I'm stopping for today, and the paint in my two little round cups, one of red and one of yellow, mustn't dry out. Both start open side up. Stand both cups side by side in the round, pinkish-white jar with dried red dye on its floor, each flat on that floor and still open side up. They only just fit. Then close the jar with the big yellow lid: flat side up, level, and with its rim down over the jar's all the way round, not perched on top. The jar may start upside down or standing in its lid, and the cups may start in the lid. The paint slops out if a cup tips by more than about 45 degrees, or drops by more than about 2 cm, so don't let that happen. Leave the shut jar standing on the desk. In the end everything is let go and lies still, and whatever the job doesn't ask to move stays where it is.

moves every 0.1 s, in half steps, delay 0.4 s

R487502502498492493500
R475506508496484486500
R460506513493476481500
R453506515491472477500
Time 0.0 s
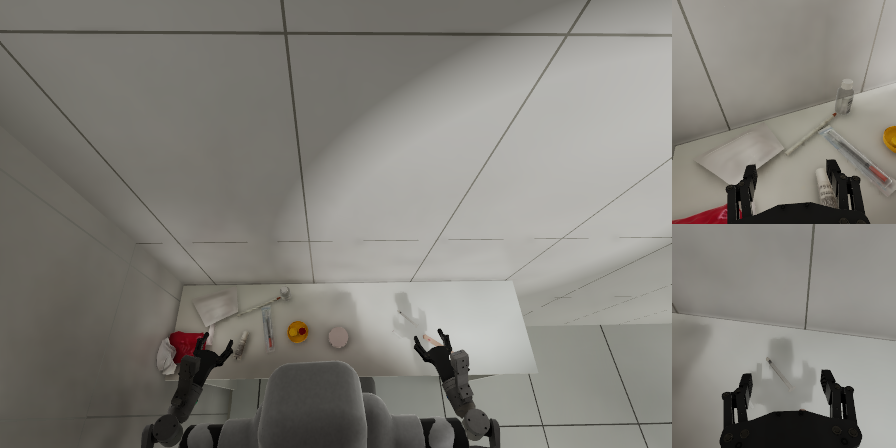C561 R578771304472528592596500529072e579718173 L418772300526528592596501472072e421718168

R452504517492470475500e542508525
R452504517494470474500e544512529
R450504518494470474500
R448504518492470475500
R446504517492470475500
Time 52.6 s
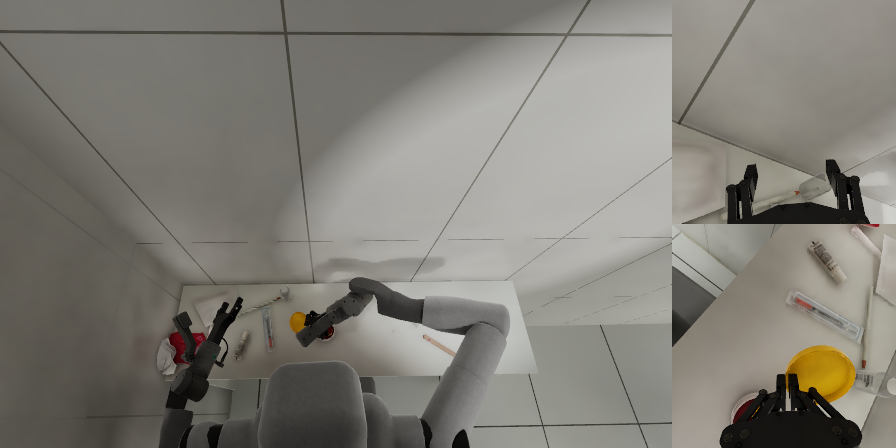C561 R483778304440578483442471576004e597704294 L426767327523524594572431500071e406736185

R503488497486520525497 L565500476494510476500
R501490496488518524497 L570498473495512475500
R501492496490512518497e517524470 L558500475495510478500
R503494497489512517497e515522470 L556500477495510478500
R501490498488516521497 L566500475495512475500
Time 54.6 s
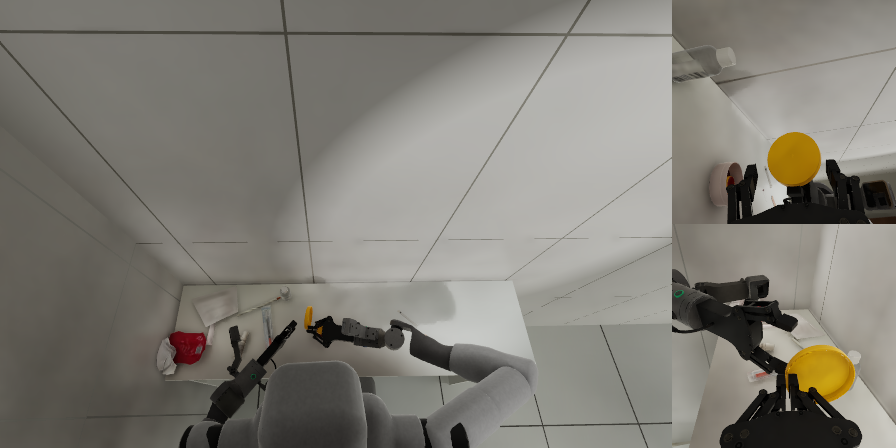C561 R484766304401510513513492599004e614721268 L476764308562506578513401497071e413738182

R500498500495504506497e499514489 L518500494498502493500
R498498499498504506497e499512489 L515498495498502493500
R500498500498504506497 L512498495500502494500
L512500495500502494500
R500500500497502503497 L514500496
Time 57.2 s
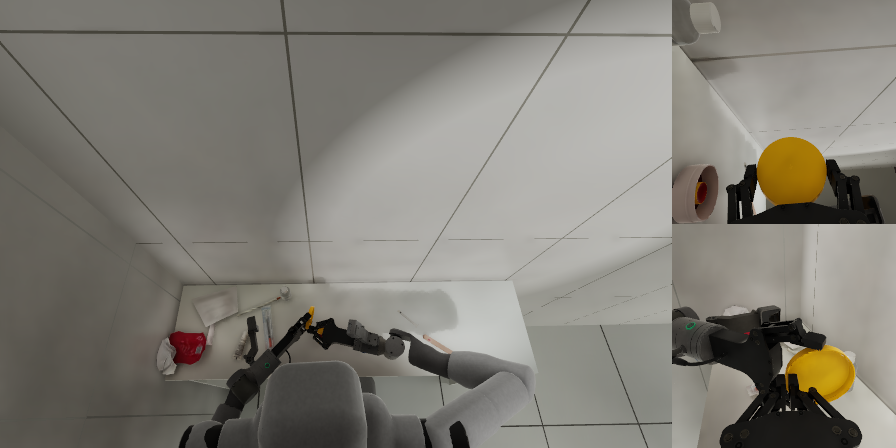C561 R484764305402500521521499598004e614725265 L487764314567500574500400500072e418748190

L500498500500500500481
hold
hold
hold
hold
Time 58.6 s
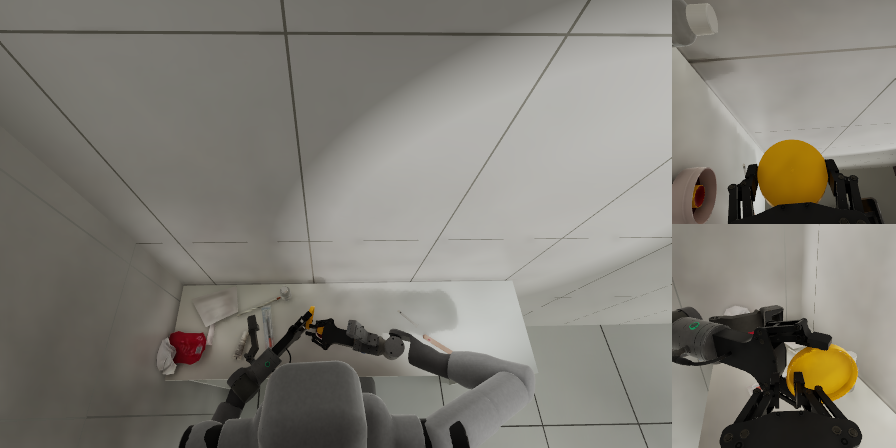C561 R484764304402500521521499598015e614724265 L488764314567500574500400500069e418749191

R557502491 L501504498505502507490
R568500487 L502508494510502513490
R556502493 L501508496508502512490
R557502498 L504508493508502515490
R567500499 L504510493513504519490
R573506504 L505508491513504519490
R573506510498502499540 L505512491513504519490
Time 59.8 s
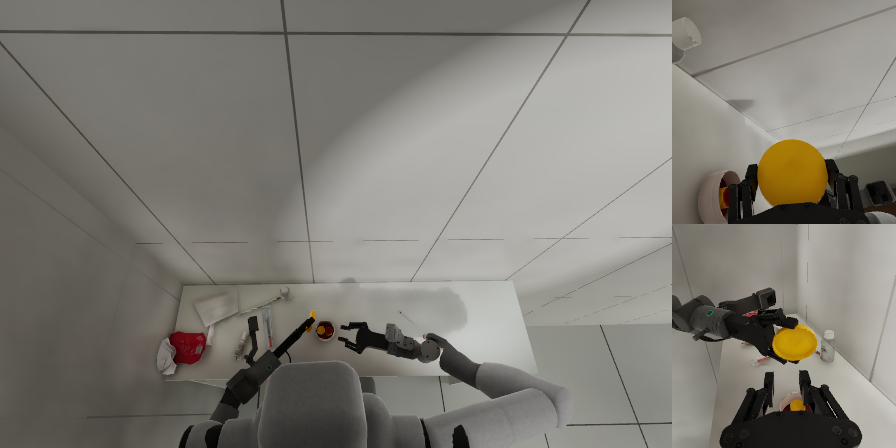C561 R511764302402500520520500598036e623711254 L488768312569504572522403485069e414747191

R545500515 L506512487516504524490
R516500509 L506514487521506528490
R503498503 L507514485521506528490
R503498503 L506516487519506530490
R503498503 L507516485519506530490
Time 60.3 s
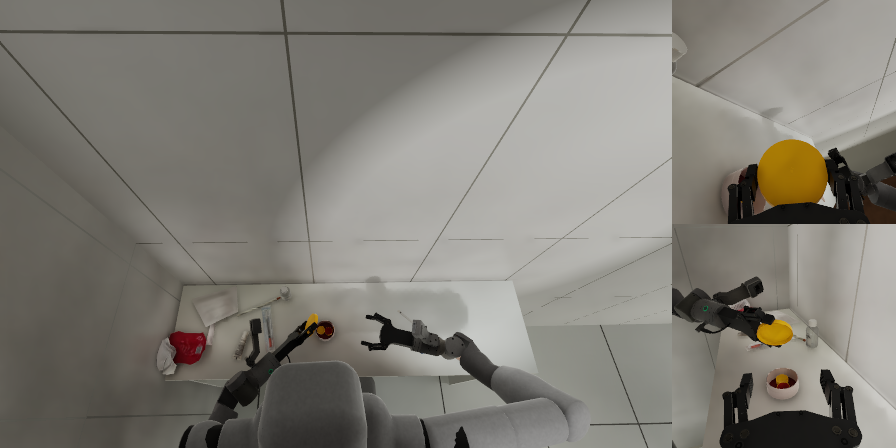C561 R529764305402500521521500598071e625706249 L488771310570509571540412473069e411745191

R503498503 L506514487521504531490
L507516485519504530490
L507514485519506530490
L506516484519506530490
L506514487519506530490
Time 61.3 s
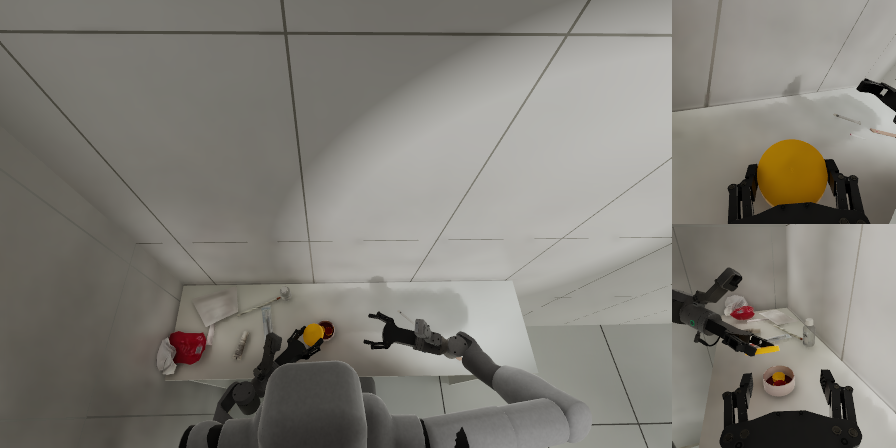C561 R530764305402500521521500598071e626706248 L490780304567522571573461443069e404741192

L505510491511504518490
L503510490511504518490
L503508490511504518490
L505510491511502518490
L504508493508502512490
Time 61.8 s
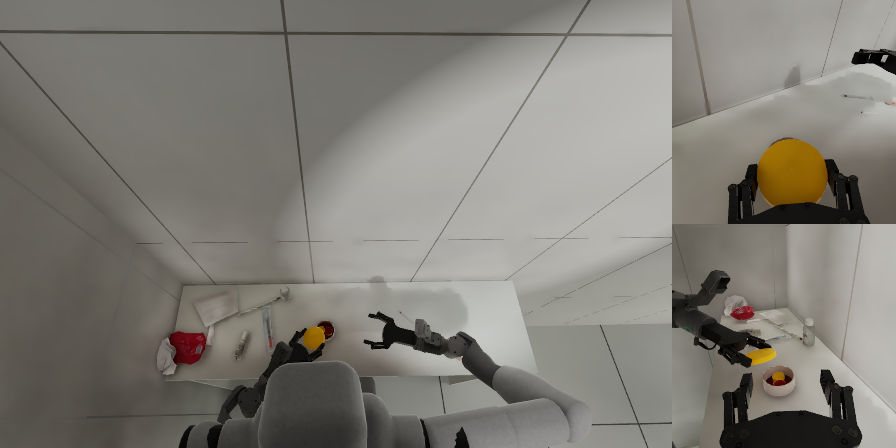C561 R530764305402500521521500598071e626706248 L491783302565525572576483438069e403740192

L504504495503502505490
hold
hold
hold
hold
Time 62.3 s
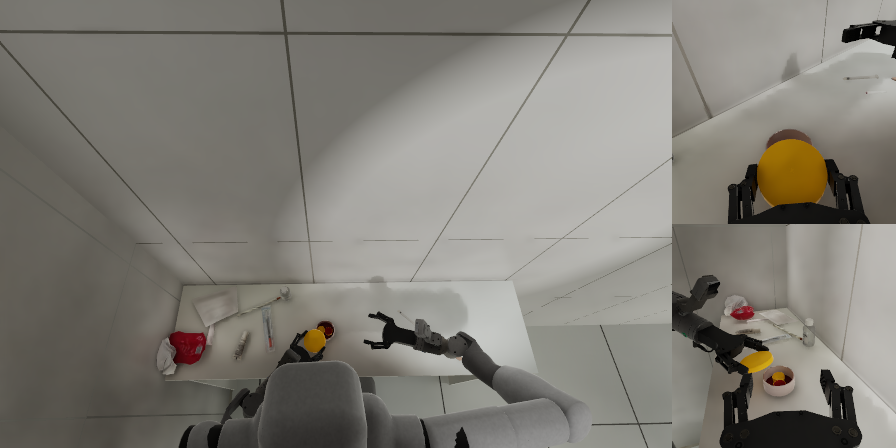C561 R530764305402500521521500598071e626706248 L491785301562528573576499435069e403740192

L511502509
L517506520
L525510529
L530512533
L528508532
L525506529
L519504521
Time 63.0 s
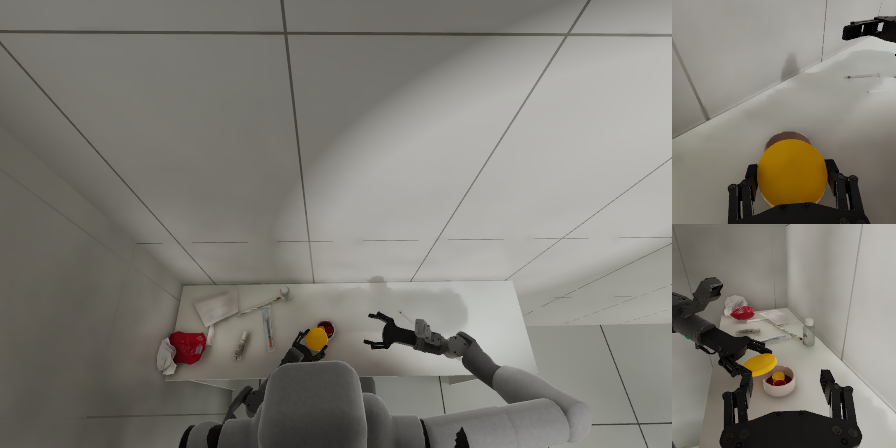C561 R530764305402500521521500598071e626706248 L493787303562528573576500435069e405743194

L512500513
L509500508
L509500508
L509502508496500502490
L508502506495500503490
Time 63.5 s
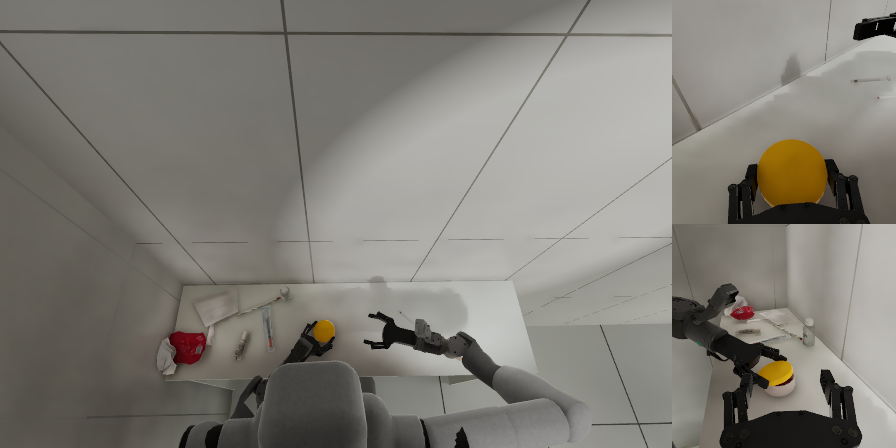C561 R530764305402500521521500598071e626706248 L499789309562528573576500435069e410750198

L508498506492500506490
L508498506491500508490
L506498505491500508490
L505500504489500509490
L503502505489500509490
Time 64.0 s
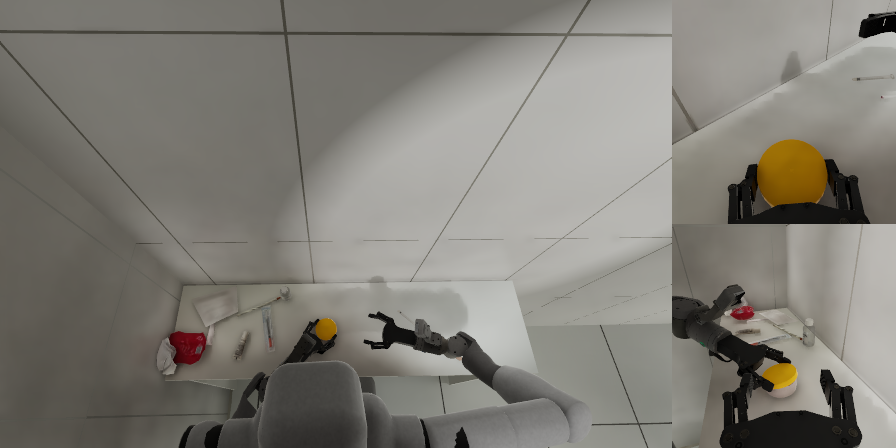C561 R530764305402500521521500598071e626706248 L500790311561532572576500435069e412752200

L503504505489500509490
L505504504489500509490
L503506503489500509490
L502512501491500508490
L500518500493500505490
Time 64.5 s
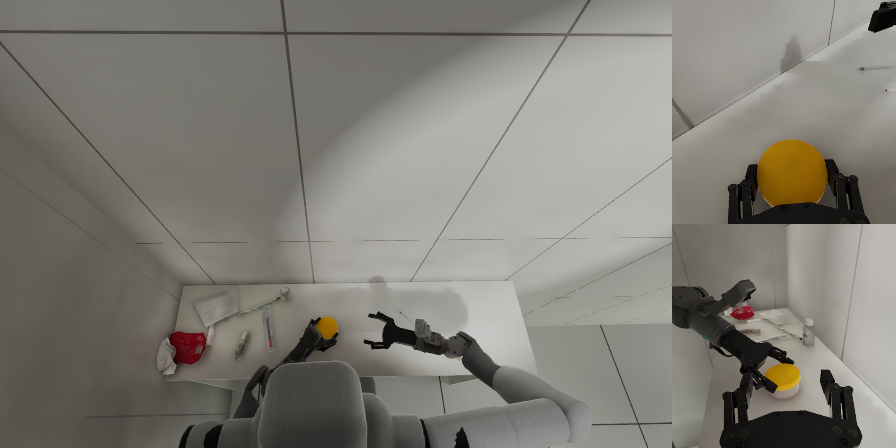C561 R530764305402500521521500598071e626706248 L501790312558543569576500435069e414755203

L500520497495500503490
L497524495493500505490
L496528492491502508490
L496528492492502506490
L498518496492500506490
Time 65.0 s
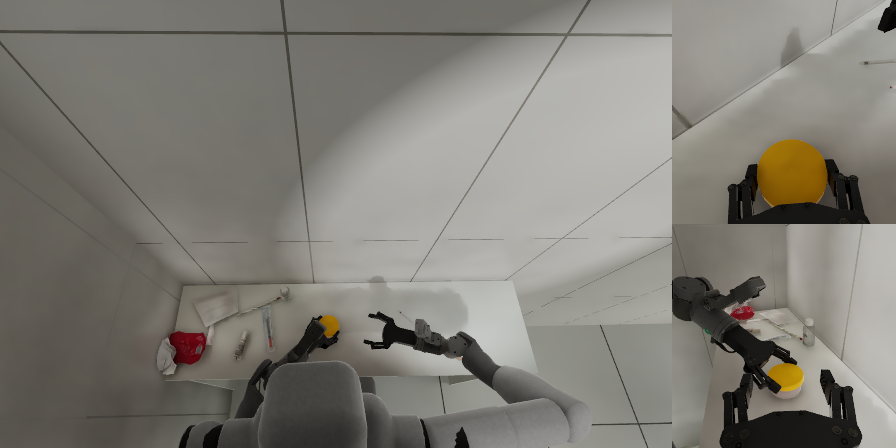C561 R530764305402500521521500598071e626706248 L502790313556550566576500435069e417758206

L497520495491500508490
L497520495492500506490
L496520492493500505490
L496520492495500503490
L496520492
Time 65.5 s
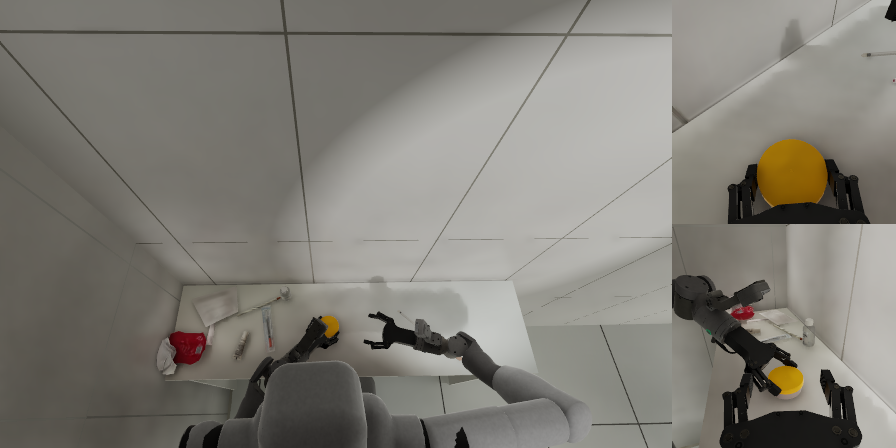C561 R530764305402500521521500598071e626706248 L502792313555554564576500435069e418759208

L496520492
L496518492
L496518492
L496518492
L497512495
L500504497
L500504497496500502514
L500506497
L500506497
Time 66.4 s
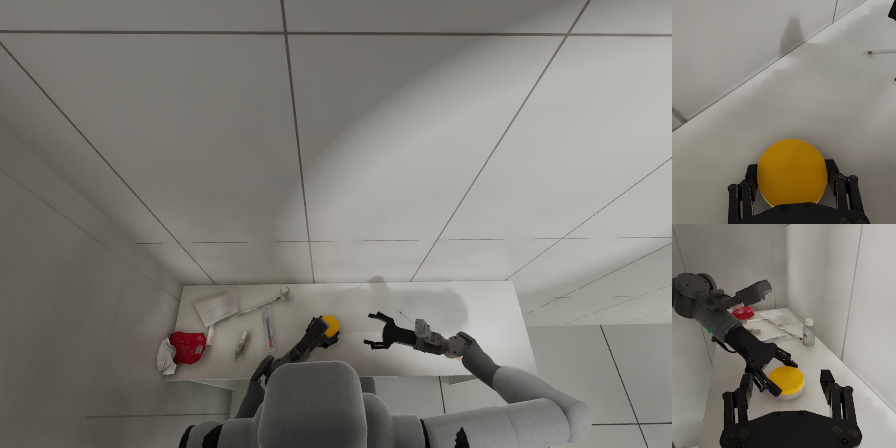C561 R530764305402500521521500598071e626706248 L502792313554555563576500435069e418759208

hold
hold
hold
L495496493
L490490487
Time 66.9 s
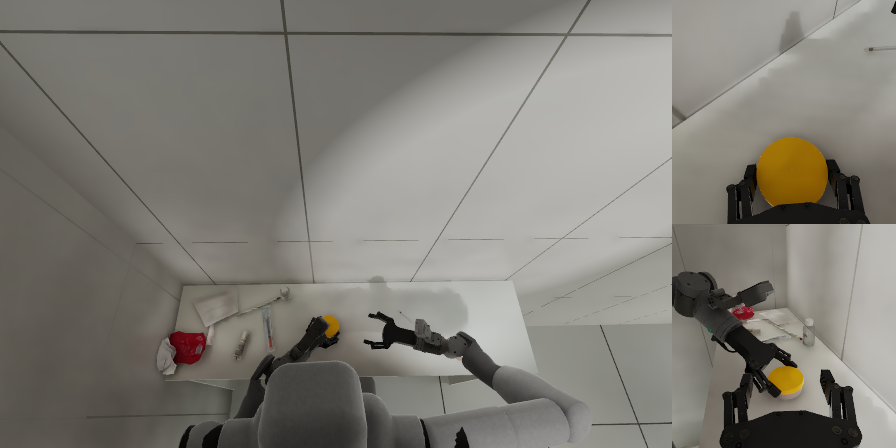C561 R530764305402500521521500598071e626706248 L502792313553557562576500435071e418759209

L485480484507500495500
L481474482513500490500
L481472479519500484500
L483468480525500479500
L475458474527500478500
L469452466525500477500
L480470478514500486500
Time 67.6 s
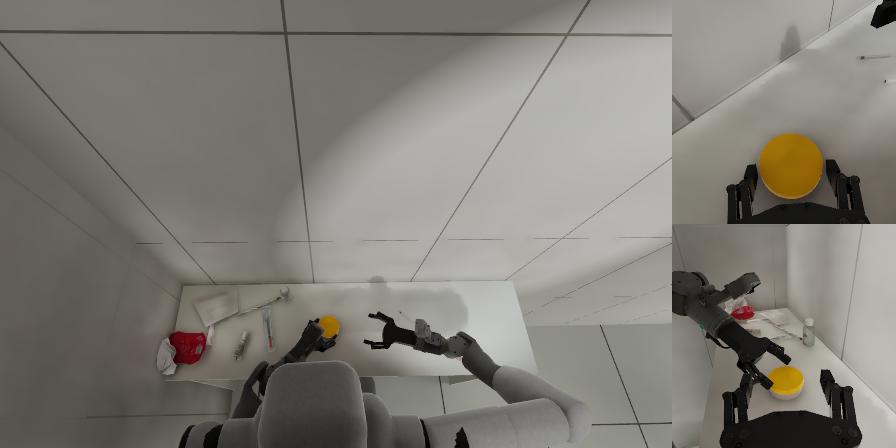C561 R530764305402500521521500598071e626706248 L500788310557549566576500435071e414755203

L492498491
hold
hold
hold
hold
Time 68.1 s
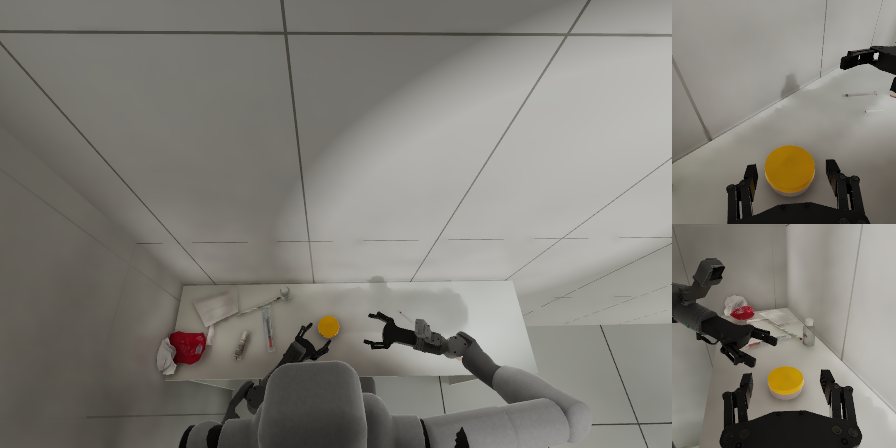C561 R530764305402500521521500598071e626706248 L495778305563526573576499434071e405743194

hold
hold
hold
hold
hold
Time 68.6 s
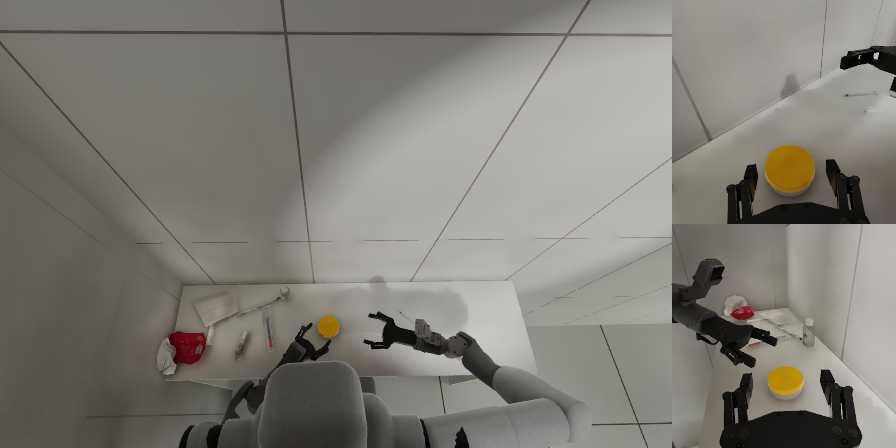C561 R530764305402500521521500598071e626706248 L495778305563526573576499435071e405743194

hold
hold
hold
hold
hold
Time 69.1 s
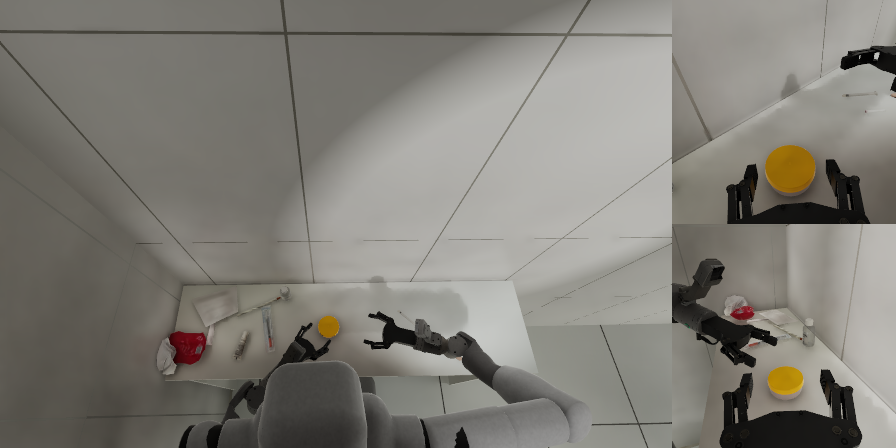C561 R530764305402500521521500598071e626706248 L495778305563526573576499435071e405743194

done
